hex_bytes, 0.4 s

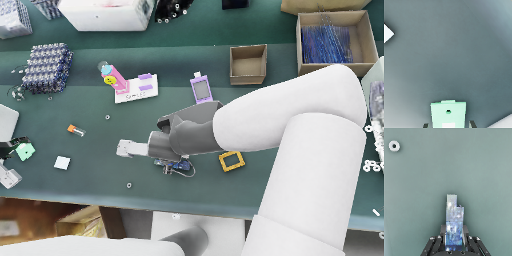R -205 718 145, -21 98 4, 21 0 98, 26. L -809 705 219, -23 94 26, -75 0 -66, 70. Camera 737, -17 92 34, 98 18 0

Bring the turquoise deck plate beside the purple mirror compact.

800800800800800800CBB8127FB877800800800007
